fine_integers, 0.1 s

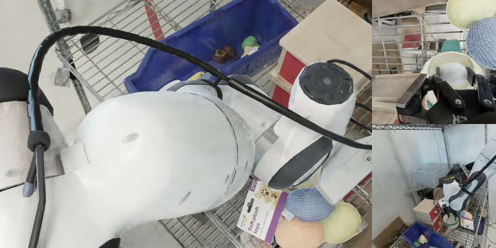R 712 -131 42, 14 -6 -99, -99 -6 -14, 56. Camera 328 -250 885, 27 36 -89, 79 -61 0
71176,-13109,4178,-22346,21170,-2222,5591

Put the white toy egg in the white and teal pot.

71677,-13466,3694,-22527,21042,-2232,2828
